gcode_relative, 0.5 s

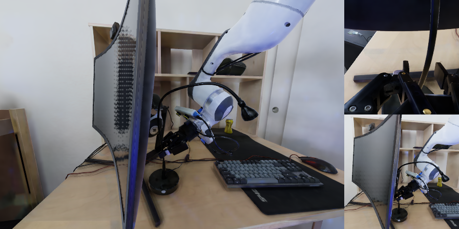R 521 367 132, -22 85 -47, 97 24 0, 42. Camera 125 382 342, 97 -15 -17, -16 -99 0

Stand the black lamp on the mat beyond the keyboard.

G91 G1 X-0.2 Y0.0 Z-0.2
